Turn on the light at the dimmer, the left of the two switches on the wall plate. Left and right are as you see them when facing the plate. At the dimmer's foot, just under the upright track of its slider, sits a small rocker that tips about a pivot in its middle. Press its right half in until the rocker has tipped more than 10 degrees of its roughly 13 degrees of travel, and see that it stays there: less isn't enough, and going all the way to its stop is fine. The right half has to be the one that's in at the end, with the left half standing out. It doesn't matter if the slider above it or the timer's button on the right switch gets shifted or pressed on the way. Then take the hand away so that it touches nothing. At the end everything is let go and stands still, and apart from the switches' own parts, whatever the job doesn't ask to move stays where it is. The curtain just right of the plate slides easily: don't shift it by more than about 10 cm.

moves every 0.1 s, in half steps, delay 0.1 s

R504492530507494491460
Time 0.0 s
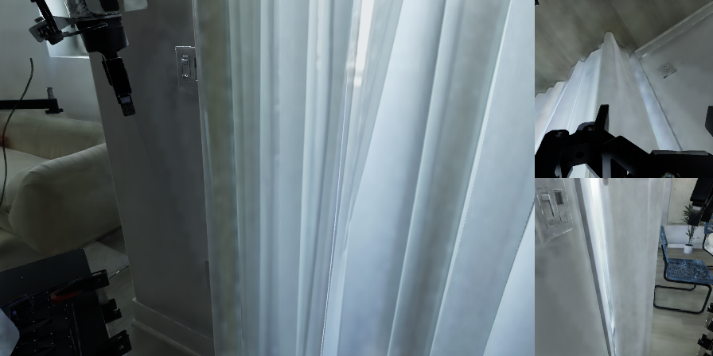C523 R430537416507599512455493589085e345463318

R508484559517486481460
R506484557515486482460
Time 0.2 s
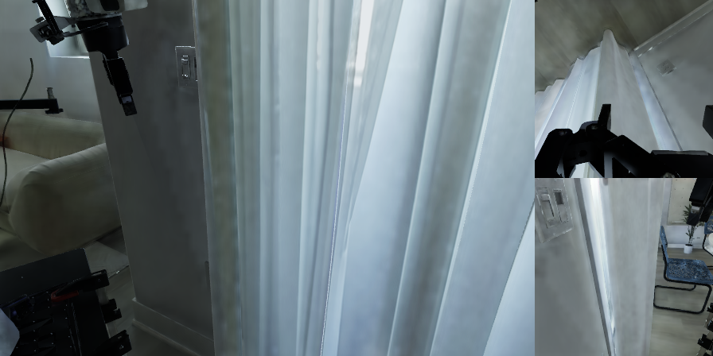C523 R431536419511598515453492588073e345463318

R503484567518482479460
R504482577520480478460
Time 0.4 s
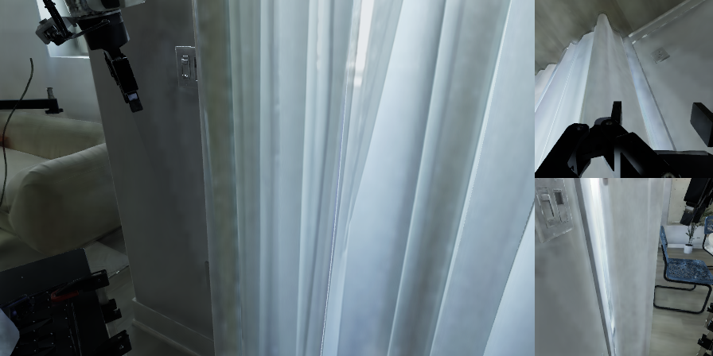C523 R431535424515597519449491586055e345463317

R504486564517482481460
R504484571519480481460
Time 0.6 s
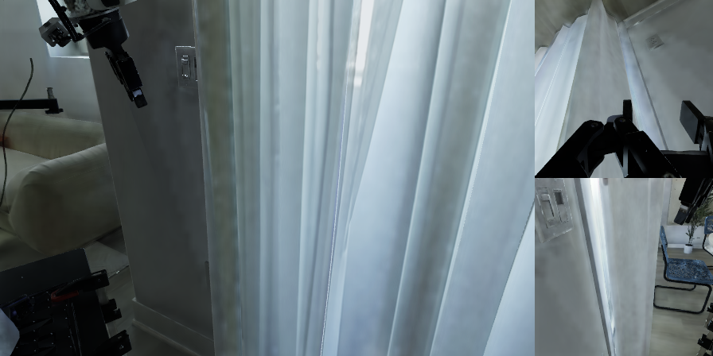C523 R432533429521595525445490583038e346463317

R505482579522478477463
R504486566517482483472
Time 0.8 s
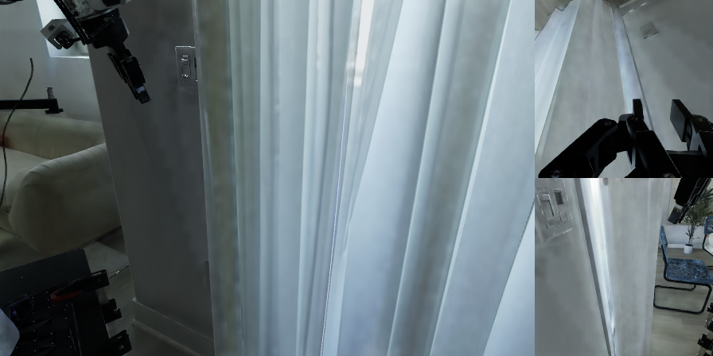C523 R433531434525592531440489580020e347462317

R502486571519480481480
R505482579522478477489
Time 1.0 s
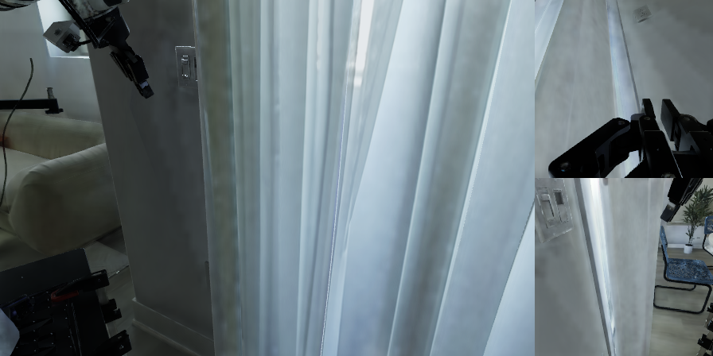C523 R434530439528589536437489577003e348461318

R502484565517482483500
R502484571519482481500
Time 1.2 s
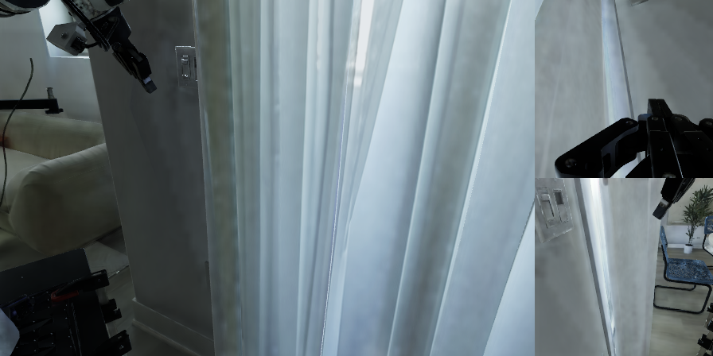C523 R434529445531585542432489573000e349460319

R505480579520480478500
R503484567517482483500
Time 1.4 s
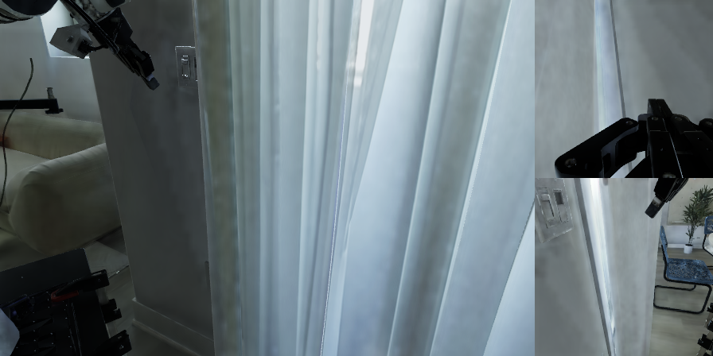C523 R435527450534581547429489570000e351459321

R504486571519480481500
R507482580520478478500
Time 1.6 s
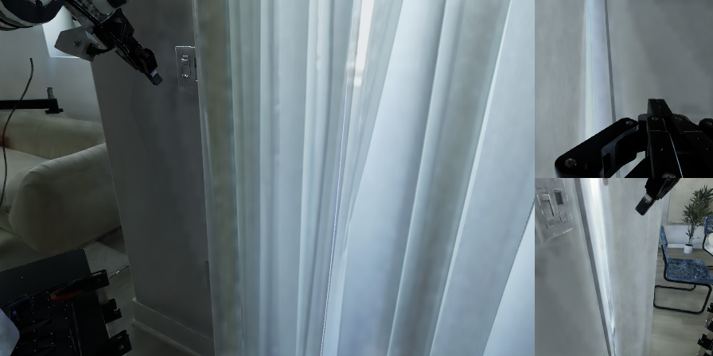C523 R435525455536577553426490566000e353458323

R504486566517482481500
R503488569517482481500
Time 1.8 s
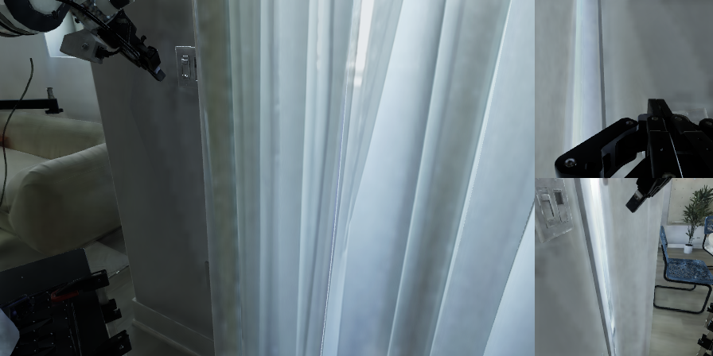C523 R436524460538572558422491562000e355457325

R505486568517482481500
R505484568514482480500
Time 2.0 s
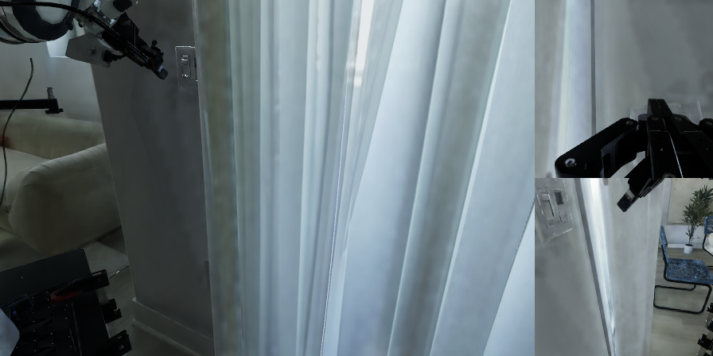C523 R436523465539567563419492558000e358455328

R503490550510486486500
R504488547508488487500
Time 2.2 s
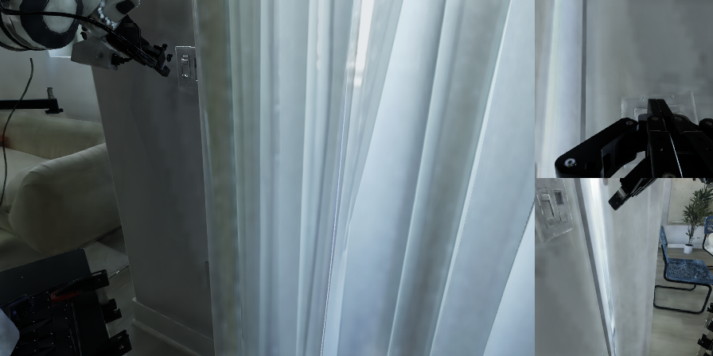C523 R437523468539564567417493555000e361454330

R505484545509490488500
R505482545509490488500
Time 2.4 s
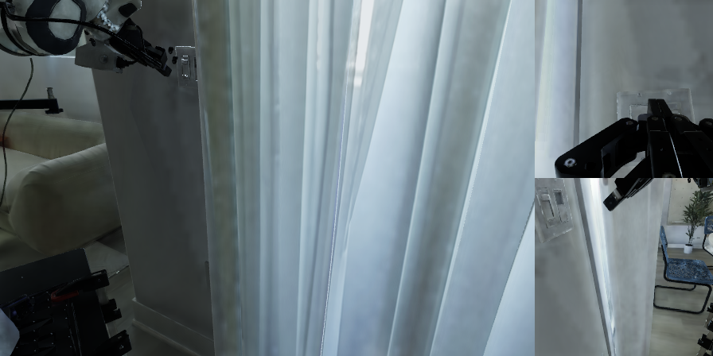C523 R437522470539561569416494554000e362453332

R504484541507490489500
R503486539505490490500
